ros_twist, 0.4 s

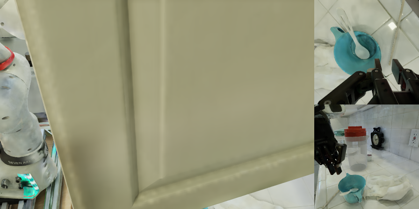R 395 -211 108, 14 -13 -98, -70 69 -19, 24. Camera 285 -753 829, 10 75 -65, 99 -14 0

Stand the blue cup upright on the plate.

twist: {linear: {x: -0.001, y: 0.000, z: -0.001}, angular: {x: 0.01, y: 0.01, z: 0.00}}
gripper: {position: 0.024}
